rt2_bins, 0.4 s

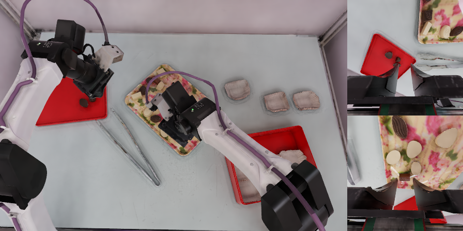R 350 -29 35, 17 23 -96, 81 -58 0, 46. L 472 251 96, 24 -22 -95, -70 -72 -1, 33. Camera 161 0 750, 33 1 -94, 2 -100 0

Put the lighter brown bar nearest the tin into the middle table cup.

0 128 129 128 128 128 128 113 128 128 128 128 128 128 156
